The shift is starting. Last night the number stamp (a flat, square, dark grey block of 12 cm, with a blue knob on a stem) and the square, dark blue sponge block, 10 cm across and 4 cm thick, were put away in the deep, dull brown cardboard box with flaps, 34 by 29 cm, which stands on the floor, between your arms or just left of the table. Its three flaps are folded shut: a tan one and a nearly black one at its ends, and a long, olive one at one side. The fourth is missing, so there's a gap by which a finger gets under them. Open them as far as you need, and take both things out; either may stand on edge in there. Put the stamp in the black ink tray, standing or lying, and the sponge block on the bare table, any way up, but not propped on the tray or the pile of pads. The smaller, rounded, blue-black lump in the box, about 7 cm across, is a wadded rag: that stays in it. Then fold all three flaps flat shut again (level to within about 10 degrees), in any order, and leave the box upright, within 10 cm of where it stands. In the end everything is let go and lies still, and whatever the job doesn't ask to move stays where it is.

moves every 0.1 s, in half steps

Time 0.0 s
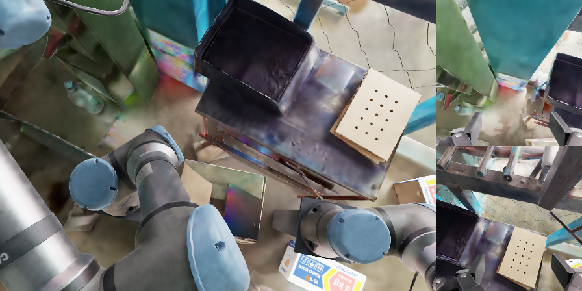C579 R611627323509588547598500481088 L432629361512588546598497480088

L515522481498506504460
L530542464497512508460
L552572436495520514460
L561584426495522516460
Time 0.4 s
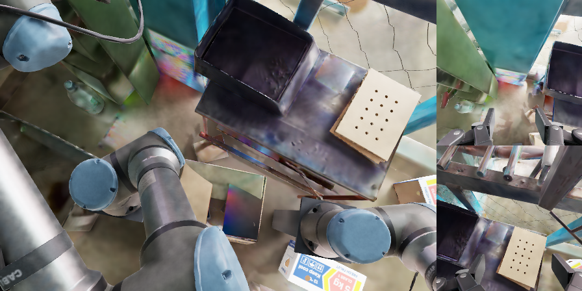C579 R611627323509588547598500481088 L438638353511590543596502472052

L570596413495526518460
L570596413495526518460
L570598413495528520468
L570598413493526521483
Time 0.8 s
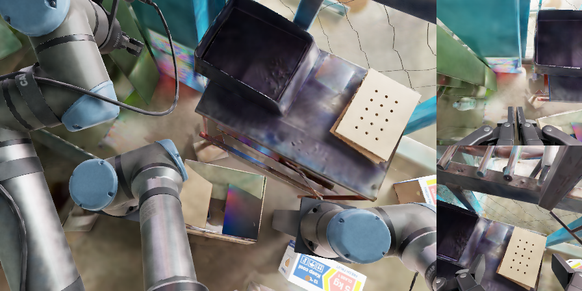C579 R611627323509588547598500481088 L451655337507592538589512457004

L570598413493526521493
L570598413493526519500
L568598413495528518500
L566600413495528518500
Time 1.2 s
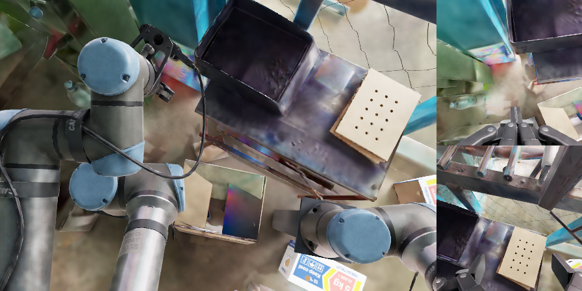C579 R611627323509588547598500481088 L463673322501594534579520442000

L564600413495528518500
L562602414495526518500
L562604414495528516500
L560606412495528516500
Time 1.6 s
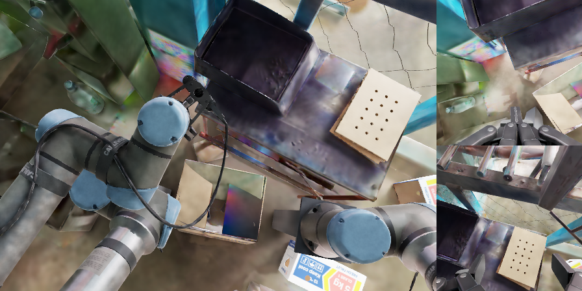C579 R611627323509588547598500481088 L475692306497595531565526428000

L556608412495528516500
L552608412495528516500
L548610412497528514500
L546610413497528514500
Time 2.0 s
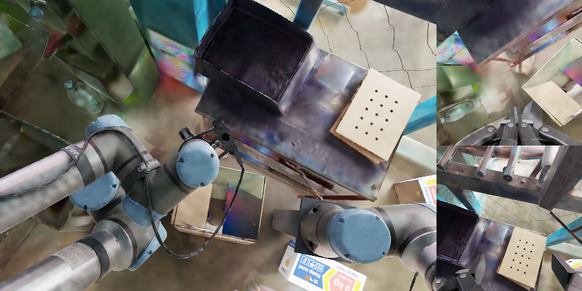C579 R611627323509588547598500481088 L484711290493595530548529418000

L542614411497528512500
L538616413497530512500
L532618414497530510500
L528618416497530510500
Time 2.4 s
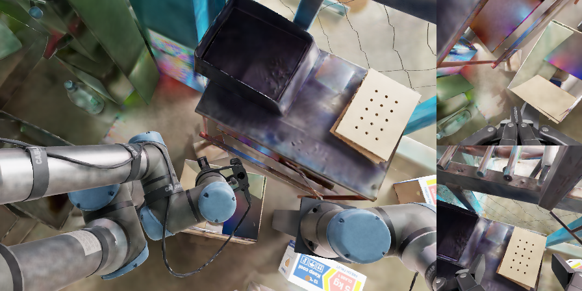C579 R611627323509588547598500481088 L491732274492595530530531410000

L524622416497530508500
L520624418498532506500
L515626421498532502500
L511628425498530502500
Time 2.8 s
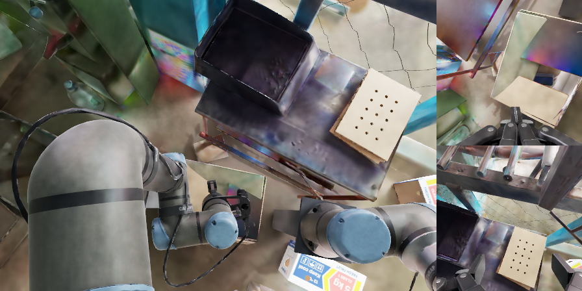C579 R611627323509588547598500481088 L495755260495595530511530405000

L505632429496530498500
L501634432496530496500
L492634436496530494500
L490632439495530492500
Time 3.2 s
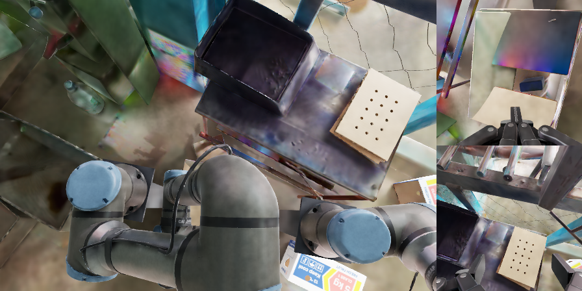C579 R611627323509588547598500481088 L495779248503596527494528404000

L489614451496526494500
L491594459496522494500
L496552478498512496500
L497522488
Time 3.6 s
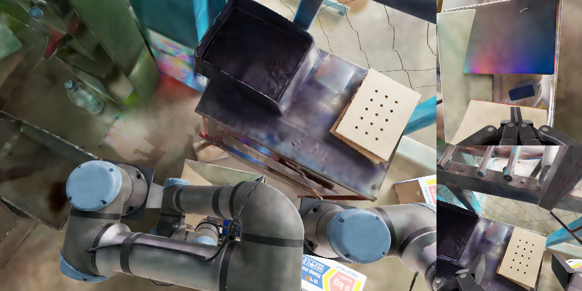C579 R611627323509588547598500481088 L494793241509597525483526405000

L500500500
hold
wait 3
L505526510501500492500
L511550521503498482500
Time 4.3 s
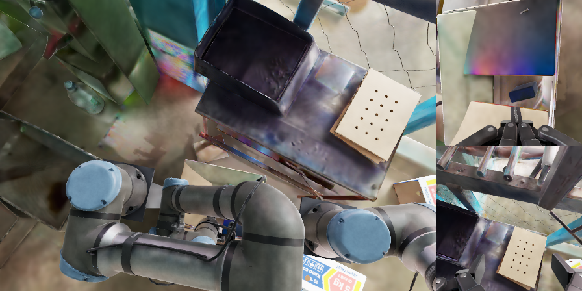C579 R611627323509588547598500481088 L494796242512596525484527405000

L520584533502498472500
L527594536502498468500
L530598528502498472500
L531588516501498480500
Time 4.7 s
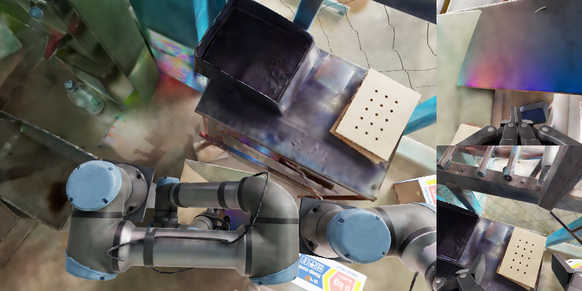C579 R611627323509588547598500481088 L498810247528592526490530405000

L532574504499500488500
L530568498499500490500
L528514494
L524466494
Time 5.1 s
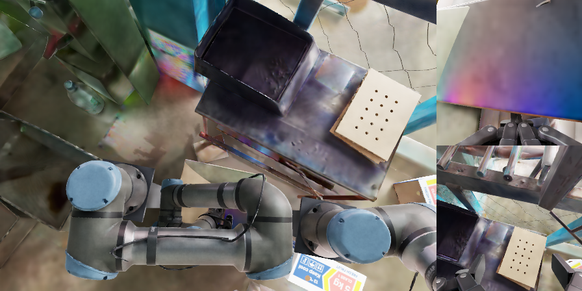C579 R611627323509588547598500481088 L504820247534590526493530405000

L524422496498502500500
L528420496496502498500
L544406493492504497500
L556396492488504495500
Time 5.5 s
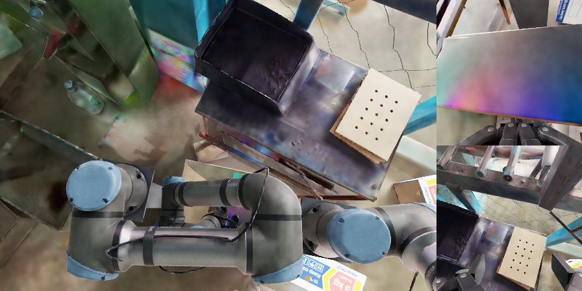C579 R611627323509588547598500481088 L508807247534591524492528404000

L577394489483504493500
L591402488483504493500
L609420484483506491500
L617434484483508491500
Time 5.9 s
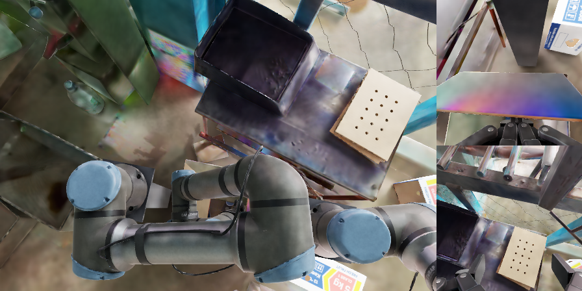C579 R611627323509588547598500481088 L526788244539591512489518402000

L609460484483506491500
L595476485485506493500
L526492496492504497500
L468494506
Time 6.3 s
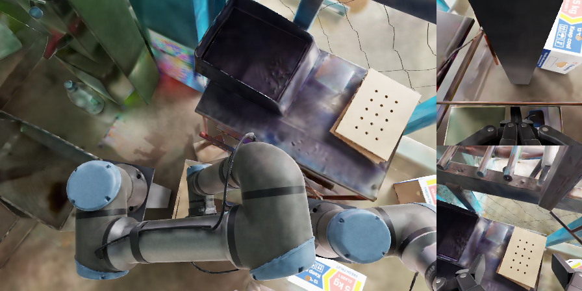C579 R611627323509588547598500481088 L538784242543590504486510401000

L407512512501500512500
L389530514502500524500
L386558508503500546500
L394576505502500560500
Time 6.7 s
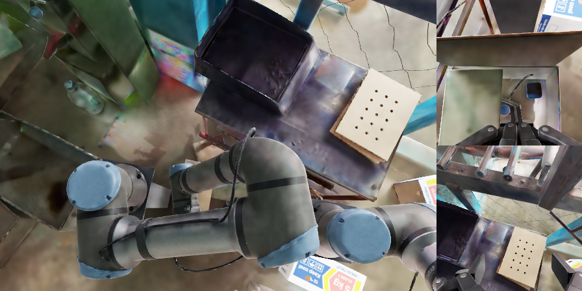C579 R611627323509588547598500481088 L519791244525597505484509402000

L406586500503500570500
L408586502503500572500
L416584502503500566500
L422580501502500558500
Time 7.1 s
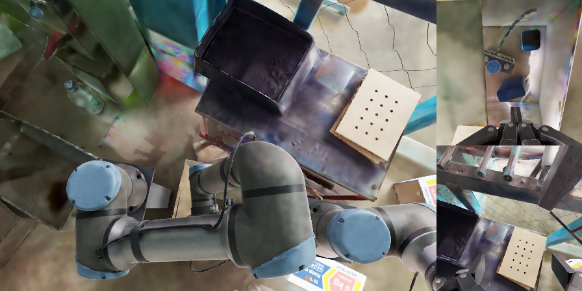C579 R611627323509588547598500481088 L502807245482598506482503402000

L434578503503500542500
L442576504502500530500
L454572507501500516500
L462566507501500510500
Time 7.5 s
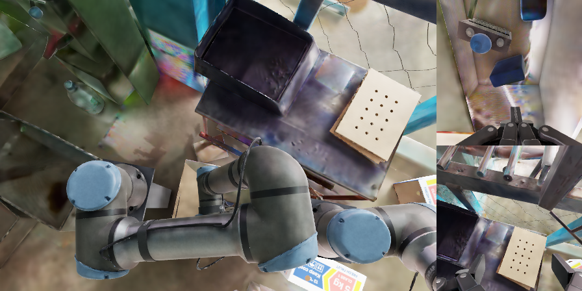C579 R611627323509588547598500481088 L492820245464593507482500402000

L472518506
L476472506
L480434503502498502500
L480432501504496502500
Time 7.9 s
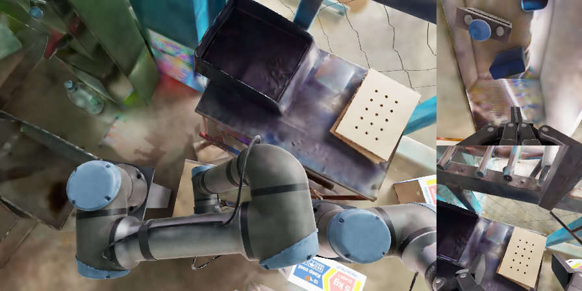C579 R611627323509588547598500481088 L487816246463592508482501402000

L474422500508492505500
L464416498510490505500
L446408498515486509500
L432408499517484509500
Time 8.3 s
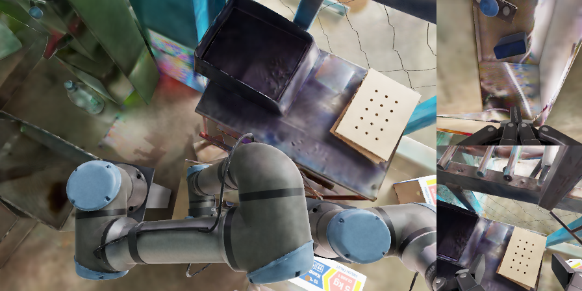C579 R611627323509588547598500481088 L479800246458590511489507401000

L414418500519484511500
L404428501521484509500
L394452501523482510500
L394468501523482510500
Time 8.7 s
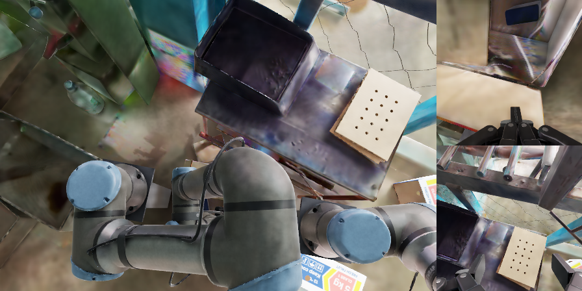C579 R611627323509588547598500481088 L462789246451585518499520402000

L410490502519484509500
L420500502517488507500
L456504501510494503500
L480502501
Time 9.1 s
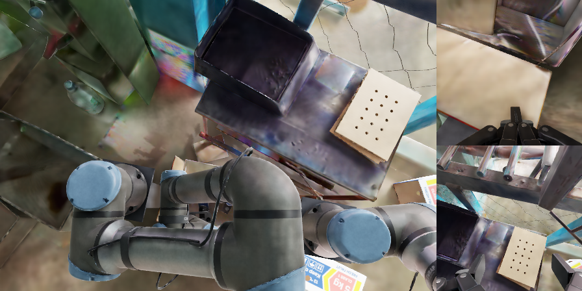C579 R611627323509588547598500481088 L449788246446581522505529404000

hold
hold
hold
L522500496503490492500
L541500491507482481500
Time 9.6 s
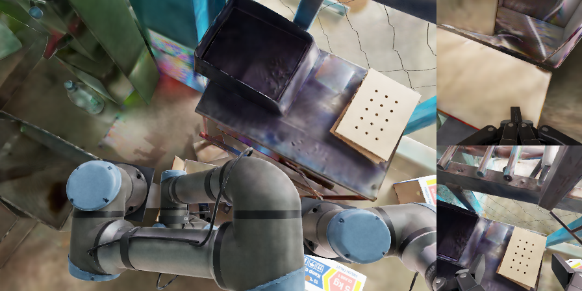C579 R611627323509588547598500481088 L451788246447582521508530405000

L575504485514468467500
L593506484517464461500
L609520486523454452500
L614532492524450448500
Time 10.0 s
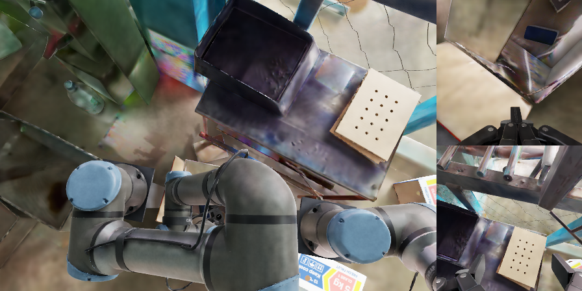C579 R611627323509588547598500481088 L465789244462590520533534412000

L608552503526446444500
L603564509524448444500
L597574513524448446500
L597576515524448446500
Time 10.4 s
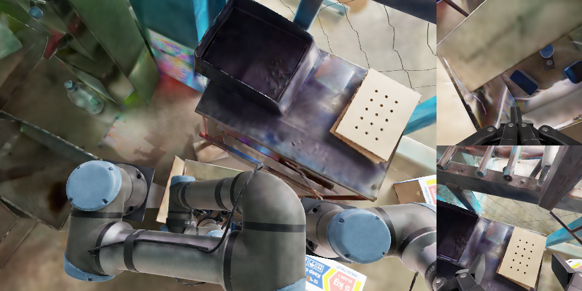C579 R611627323509588547598500481088 L487802245490595528575526439000

L591576518525450450500
L586576520523454452500
L564576528520466465500
L549578537516478473500
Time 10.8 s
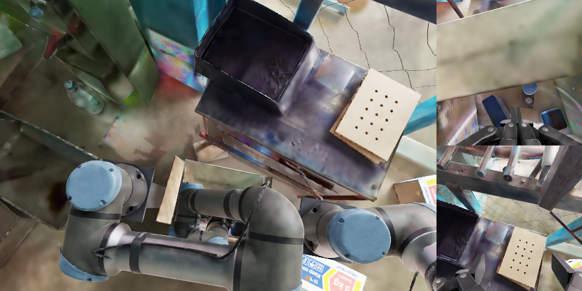C579 R611627323509588547598500481088 L501815250507591541593509464000

L525574542513490487500
L517570545510496493500
L506516534
L504466524
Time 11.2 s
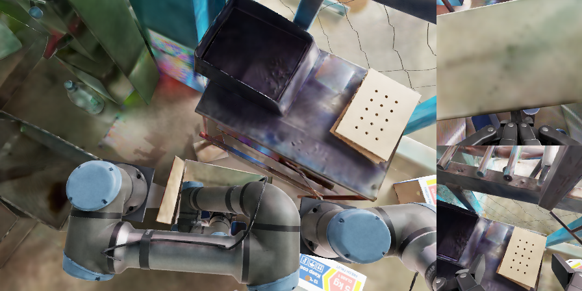C579 R611627323509588547598500481088 L504824257509588546594507467000

L501424514500498500500
L505420514500496498500
L508406526498490494500
L508394536495486492500
